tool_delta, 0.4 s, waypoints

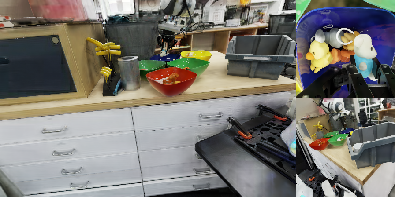R 93 188 980, -23 96 12, -91 -26 32, 30. Camera 309, -4 48 88, 100 8 0

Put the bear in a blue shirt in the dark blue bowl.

R490509540496495512470
